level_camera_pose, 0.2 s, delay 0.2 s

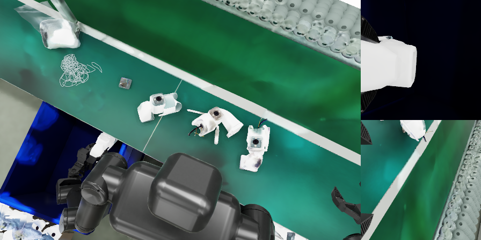R 586 934 -18, -16 58 80, 98 0 20, 94. L -439 1405 156, 32 68 66, 89 2 -45, 64. Camera 1554, 0 98 22, 100 0 0
R646734245484558580598500520094 L390851289532568566589502455064

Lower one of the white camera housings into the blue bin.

L405863293539570561584500446023
